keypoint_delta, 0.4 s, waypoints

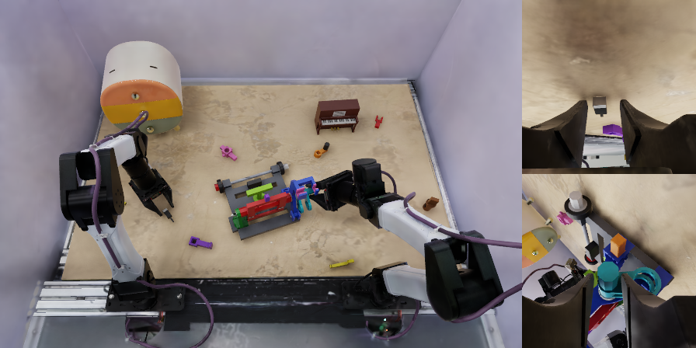R 152 881 438, -49 68 55, 24 70 -67, 30. L -285 951 418, 16 97 -17, 78 -2 63, 35. Camera 966, 0 87 49, 100 0 0

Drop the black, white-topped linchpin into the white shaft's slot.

R500500500501503497499497503 L503505494503500498497498490
